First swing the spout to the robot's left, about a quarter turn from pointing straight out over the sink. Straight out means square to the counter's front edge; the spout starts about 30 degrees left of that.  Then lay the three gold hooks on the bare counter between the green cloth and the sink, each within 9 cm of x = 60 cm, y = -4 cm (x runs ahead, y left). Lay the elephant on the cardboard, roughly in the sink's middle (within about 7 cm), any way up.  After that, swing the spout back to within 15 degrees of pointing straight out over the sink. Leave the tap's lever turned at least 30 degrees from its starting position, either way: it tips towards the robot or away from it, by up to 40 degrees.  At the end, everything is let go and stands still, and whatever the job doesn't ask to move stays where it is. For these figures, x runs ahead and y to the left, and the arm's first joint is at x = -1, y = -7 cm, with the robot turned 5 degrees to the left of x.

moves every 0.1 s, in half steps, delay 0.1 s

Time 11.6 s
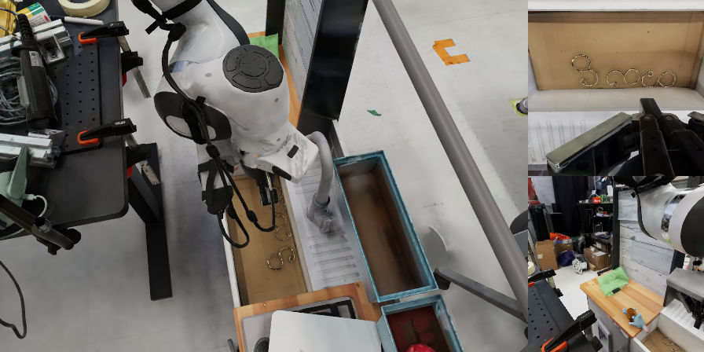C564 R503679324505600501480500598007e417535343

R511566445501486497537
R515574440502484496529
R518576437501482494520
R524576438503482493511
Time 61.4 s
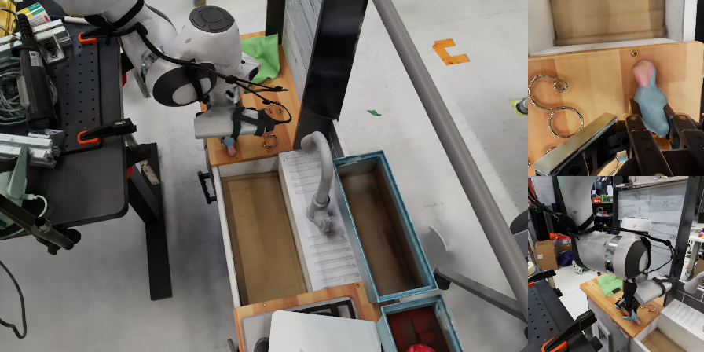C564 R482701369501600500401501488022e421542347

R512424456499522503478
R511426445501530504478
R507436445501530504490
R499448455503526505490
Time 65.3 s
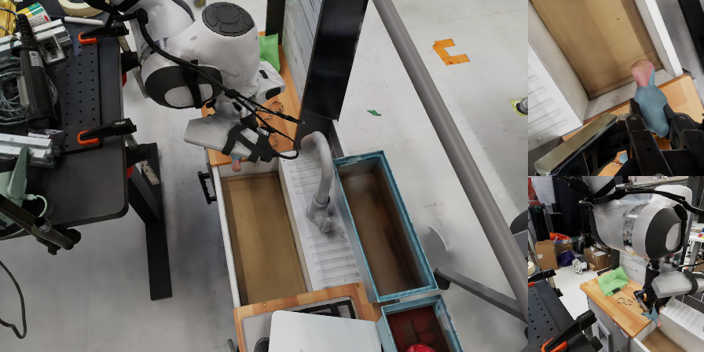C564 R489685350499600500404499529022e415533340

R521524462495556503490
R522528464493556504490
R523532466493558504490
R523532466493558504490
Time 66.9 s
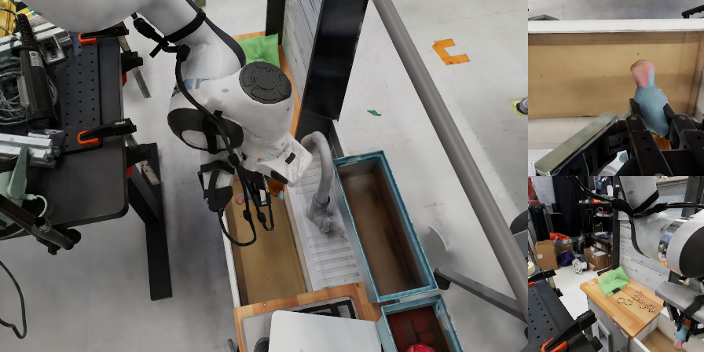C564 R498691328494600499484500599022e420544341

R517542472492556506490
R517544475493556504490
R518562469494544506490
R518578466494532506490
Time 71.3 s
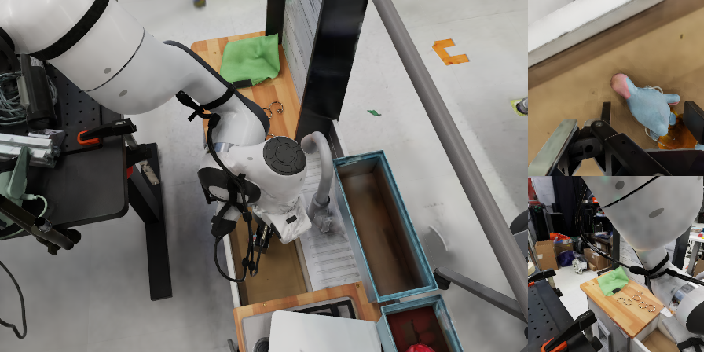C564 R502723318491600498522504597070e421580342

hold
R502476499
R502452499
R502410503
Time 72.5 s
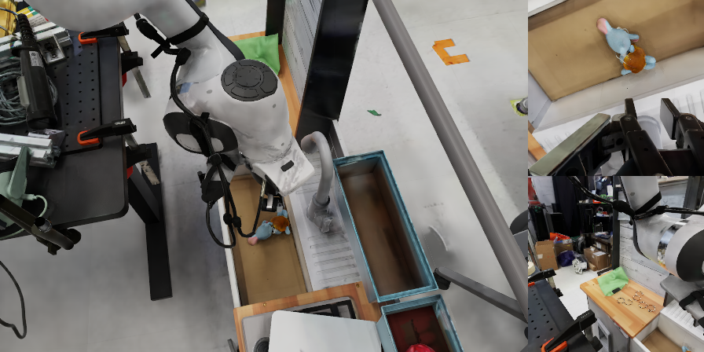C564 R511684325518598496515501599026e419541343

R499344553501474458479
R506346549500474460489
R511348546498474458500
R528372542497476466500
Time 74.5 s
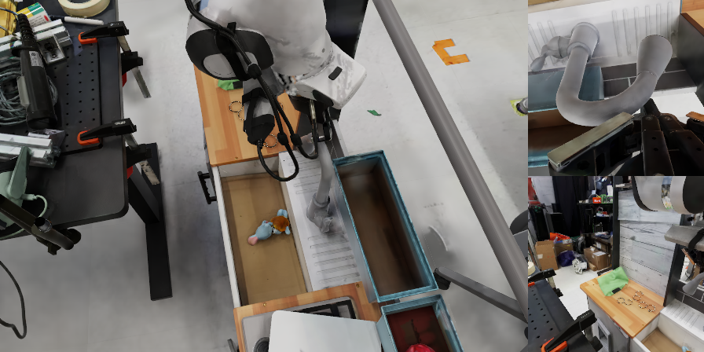C564 R530657343529596502494500600000e416530347

R434494465
R436490451
R442488445
R461488456
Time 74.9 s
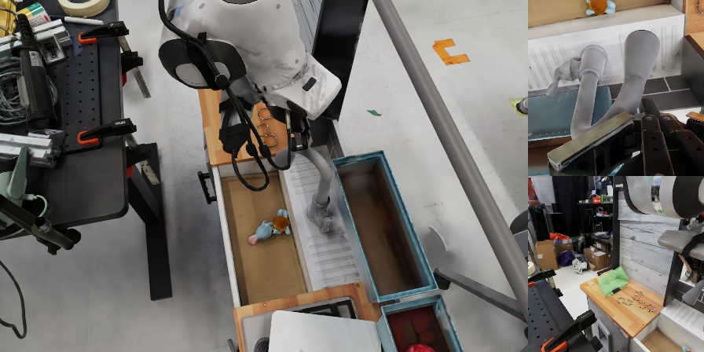C564 R521658339529596501495501600000e413525345

R473488460
R485488467503494498500
R492490469503494498500
R496490469503496498500
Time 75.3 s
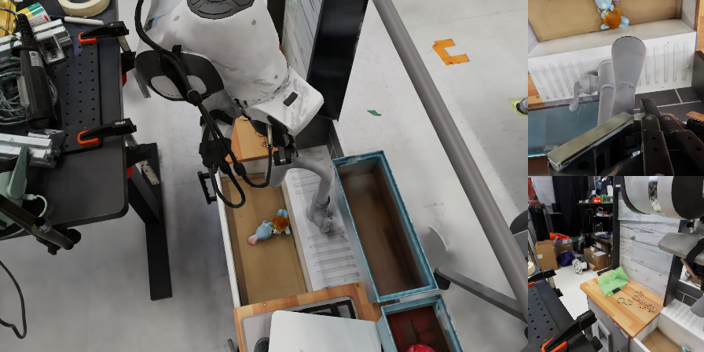C564 R515657332528596500495501600000e410522342

R502490477
R507490481
R509492484502496496500
R509492482502496496500
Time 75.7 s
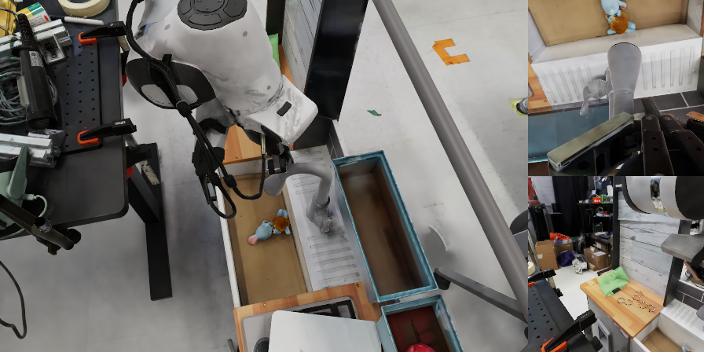C564 R513657329528596500496501600000e409521340

R510492479502496496500
R511492476503496498500
R512492482503496498500
R513492487503496498500
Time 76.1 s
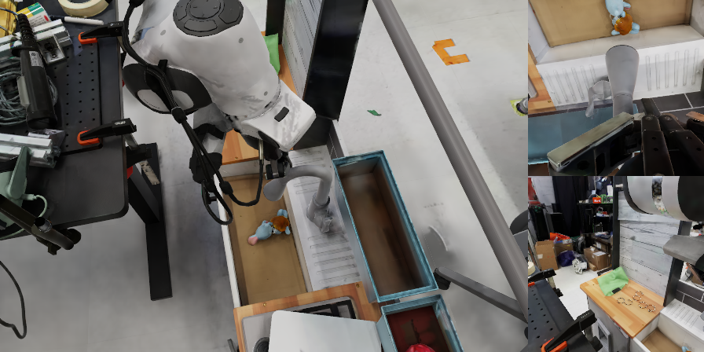C564 R512657327528596500496501600000e409521339

R514492493
R514492496
R515492497
R515492497
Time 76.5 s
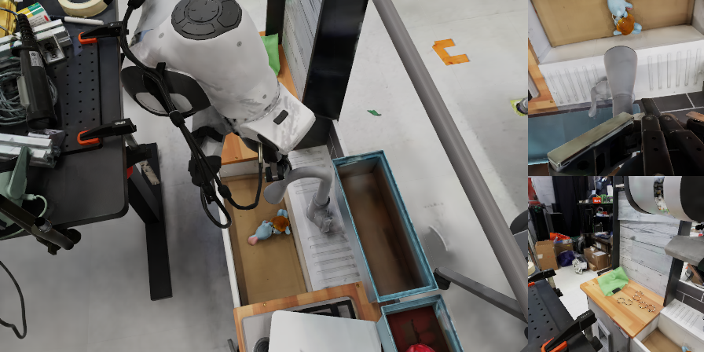C564 R512657326528596501495501600000e408521338

R514494496
R512496497
R511498498
R506502498
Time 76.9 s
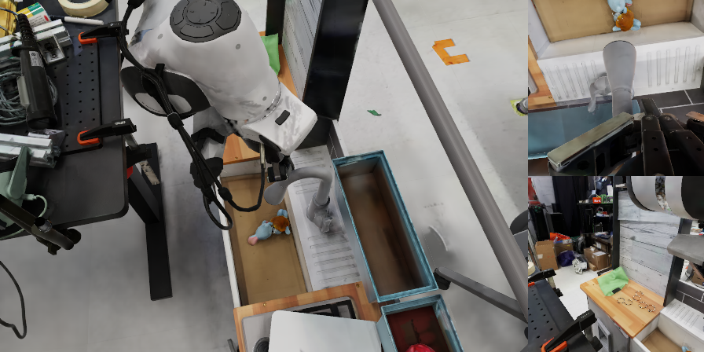C564 R513656325529596502494500600000e408521337

R504504499
R502506499
R502506499
R502506499
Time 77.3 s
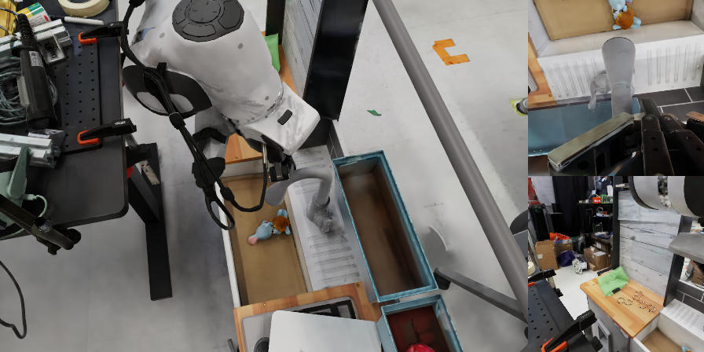C564 R514655325529596502494500600000e408521337

R502506499
R502506499
R500504500
hold
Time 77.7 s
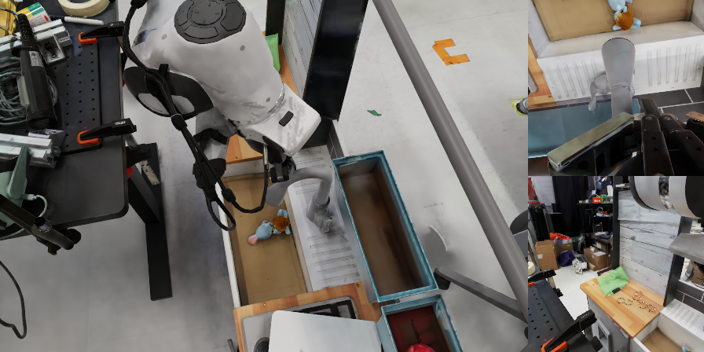C564 R514656325529596502494499600000e408522337

hold
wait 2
R503480512503504498500
R505458523509510499500
R512422536516522499500
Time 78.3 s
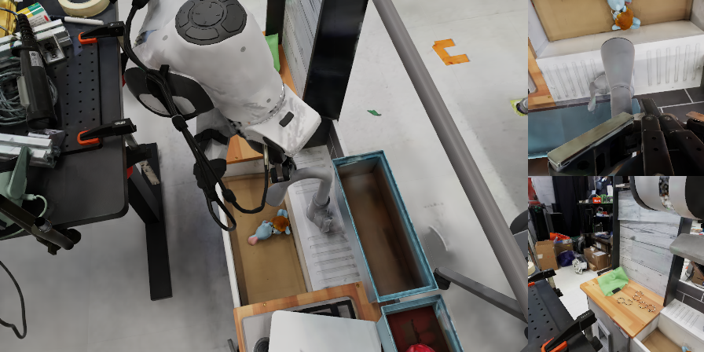C564 R515656326529596503495499600000e408521337

R514388543523532499500
R512398521528540498540
R504422499531544499540
R497466471532544501540
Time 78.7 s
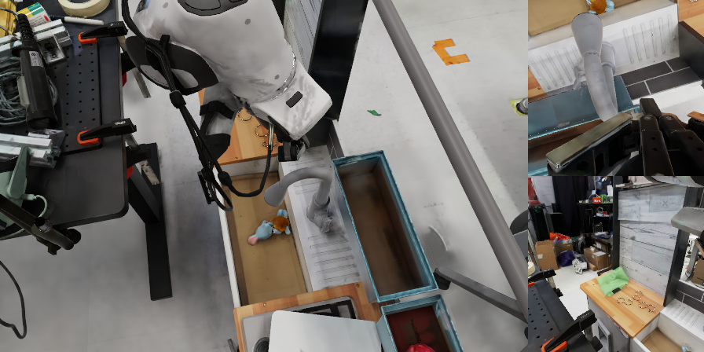C564 R519644331532594510508487599007e405518337

R495500456533546502540
R498518446533546502540
R506528448534546501537
R512532449533546500528
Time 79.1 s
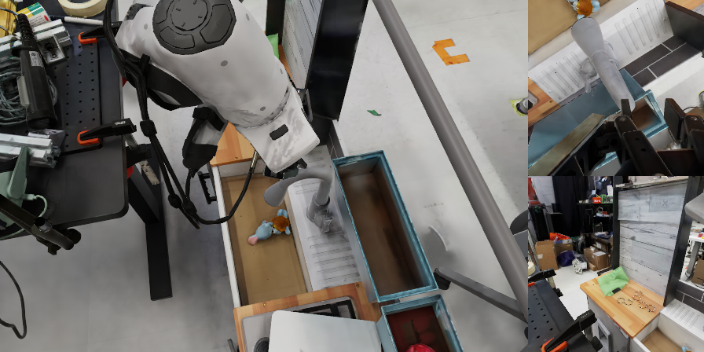C564 R519642323536592517529471591042e402517331

R517532450535546498519
R519532449535546498510
R522530450535546498500
R521534455535546498500
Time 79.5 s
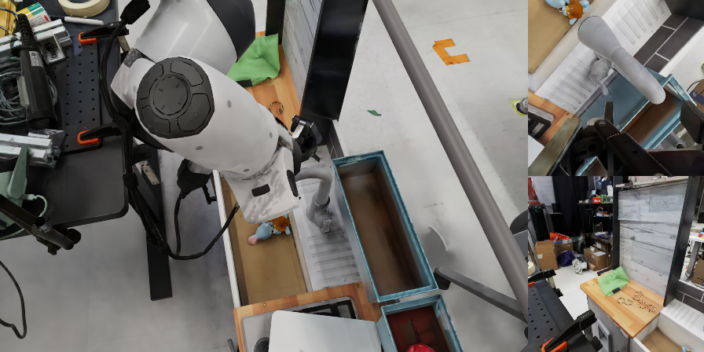C564 R520646315541588524547457577066e402523323

R521538460535546498500
R525552469535548498500
R527564472535548498500
R531578485535548498500
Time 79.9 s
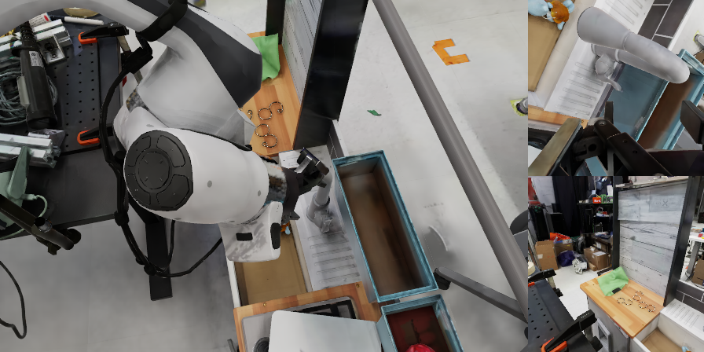C564 R521652309547583530561445557066e401531316

R532590491532550498500
R534594497532550498500
R535594498531548499500
R533580500525540498500
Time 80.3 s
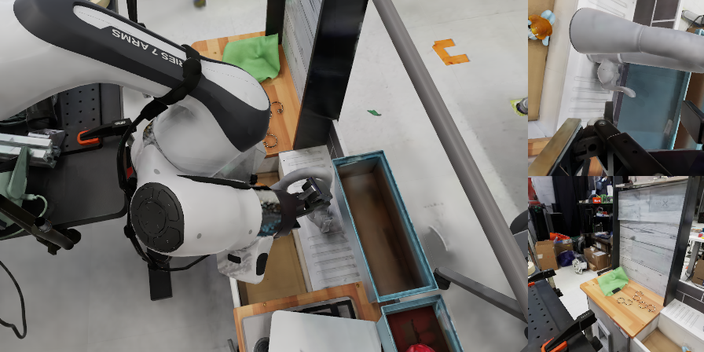C564 R524664308555577533570436533066e403543311

R531568496519534499500
R529558497512524499500
R529552497506518501500
R529550500503512501500
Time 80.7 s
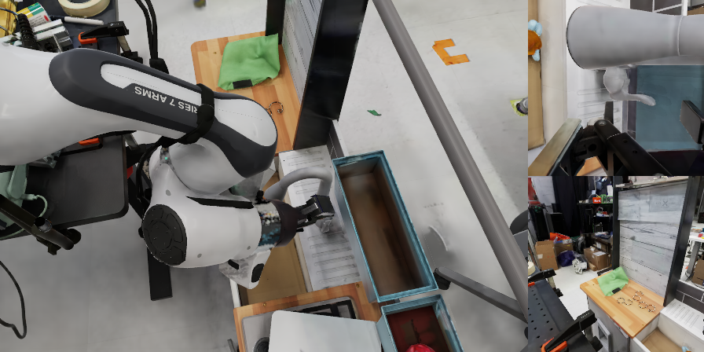C564 R527674309559573534572433517066e404554309

R529552505498510501500
R530550509498508501500
R528548510497508502500
R521536506497506502500
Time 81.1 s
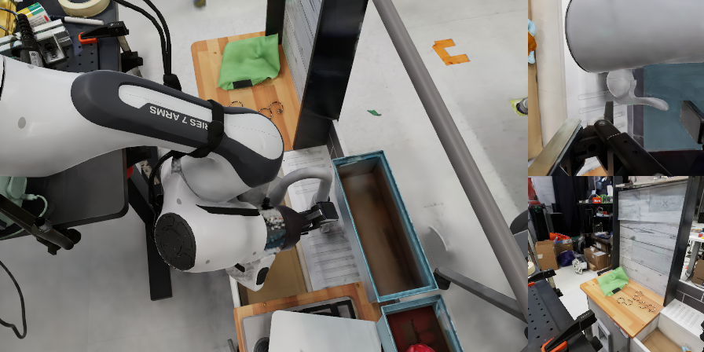C564 R530679309561572534572432514066e406561310

R514526500495506503500
R508516497495506503500
R504512495495504503500
R503510498495504503500
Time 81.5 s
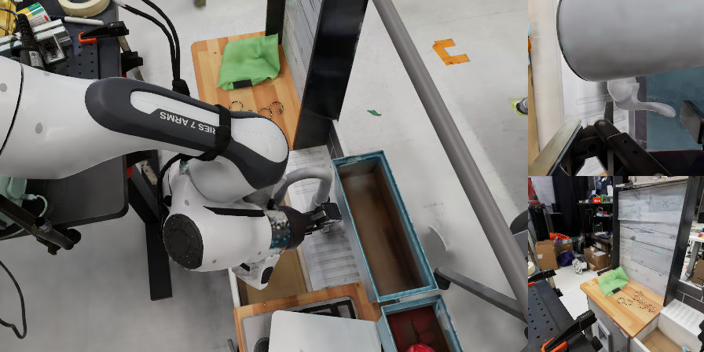C564 R532682310562571533572432513066e407564311

R502512499496504505500
R493520500496504505500
R484528498496502505500
R471526495
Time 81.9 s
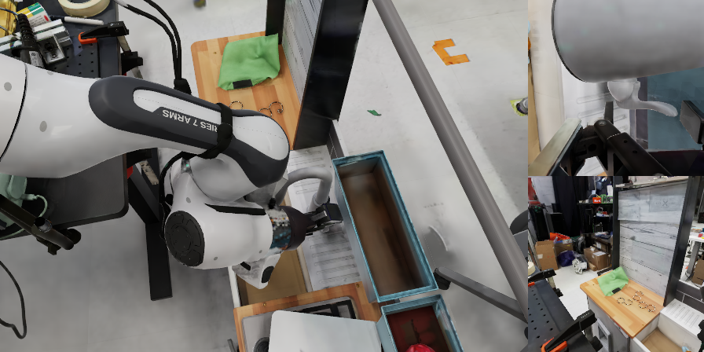C564 R532683310562572532572432513066e408565312

R460520490
R452514489
R443512490
R443508494
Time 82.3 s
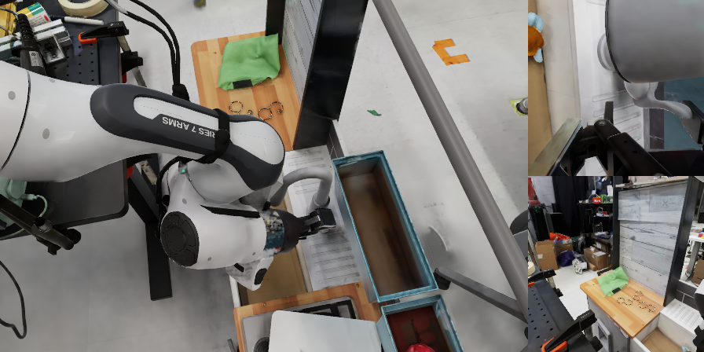C564 R529687308561573530574434512066e407566311

R448506498
R462500504
R474494508
R482492509
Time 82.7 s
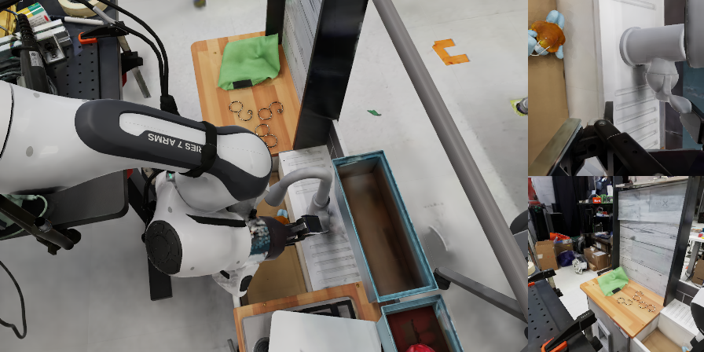C564 R524689307561574530574434512066e404566308

R486490512
R488478511
R489466509
R489454505
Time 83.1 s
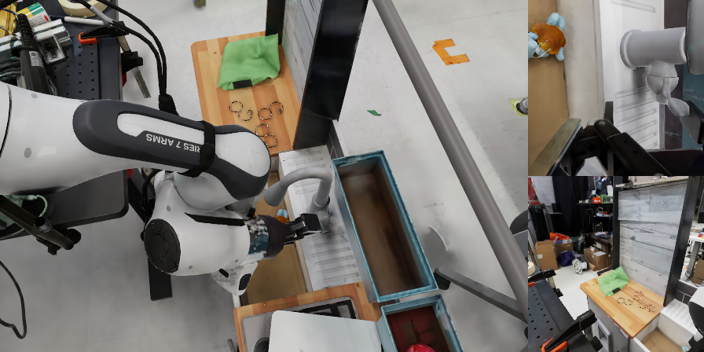C564 R524689307561573530574434512066e404566307

R487444502
R467430490
R448420479
R427412469
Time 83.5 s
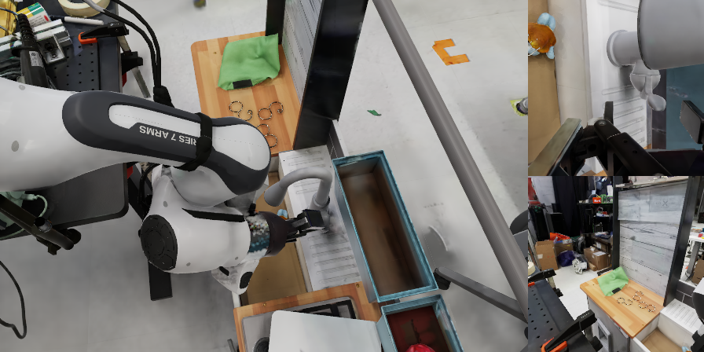C564 R524683306562573530573433513066e402562306

R414408464
R425430478
R443452497
R459474515502494503500
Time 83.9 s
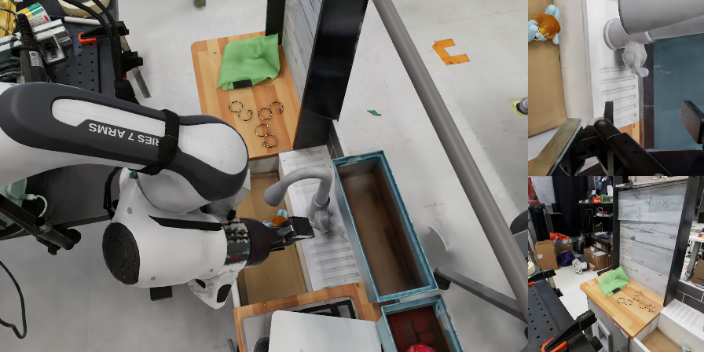C564 R517673299562573529573433512066e396552301

R474484522502494503500
R480488520
R483486514
R486486507
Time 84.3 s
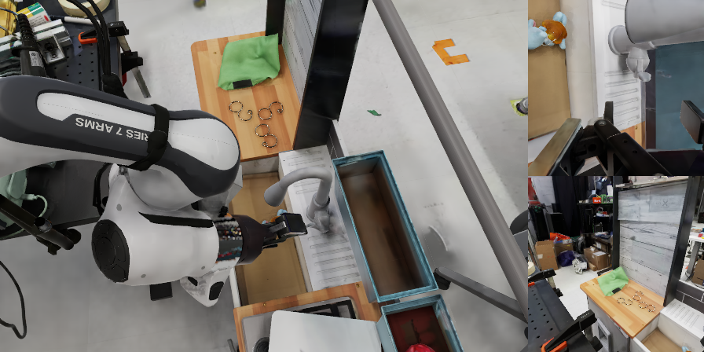C564 R515672301561573530573433513066e394549300

R488488501
R492492498
R494496499
hold
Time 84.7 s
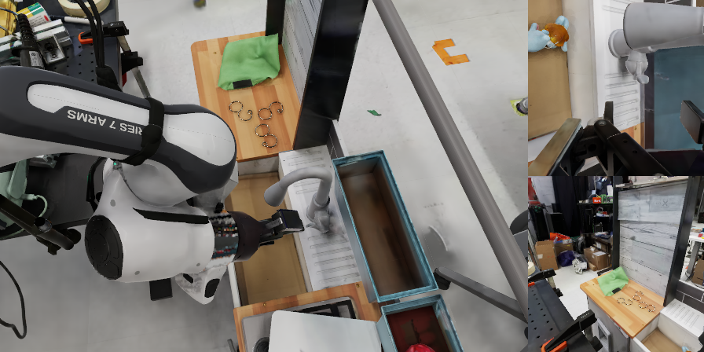C564 R513670301561573530574434514066e394547300

hold
R503504501
R503504501
R504504499
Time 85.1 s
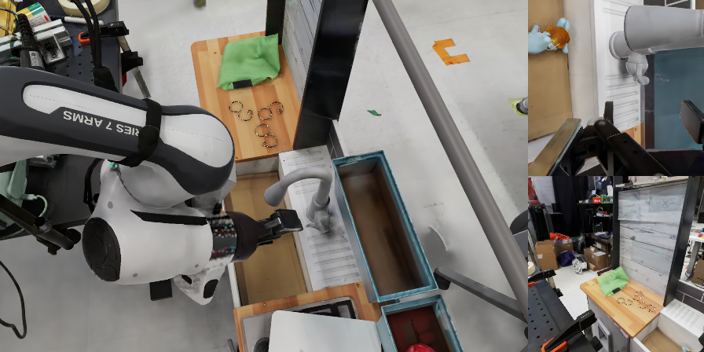C564 R513670302560573531574434513066e393546300

R504504499
R504504499
R504504499
R504504499
R504504499
R503504498
R504504499
R504504499
R504502499
R504502499
R505502497
R503502498
R503502498
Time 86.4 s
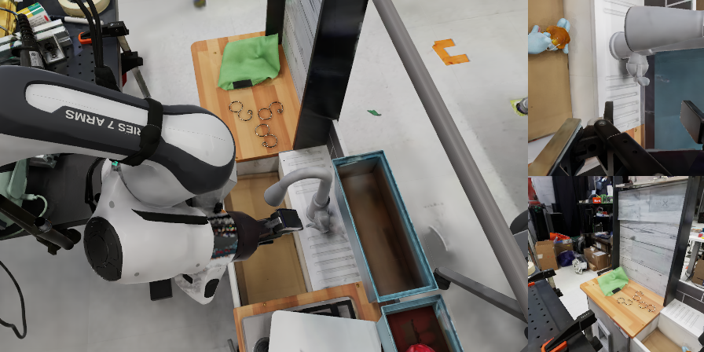C564 R513670302560573531574434514066e393547300

hold
hold
hold
hold
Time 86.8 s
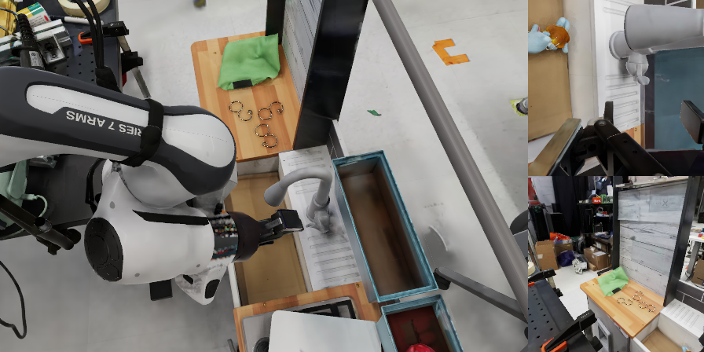C564 R513670302560573531574434514066e394547300

done
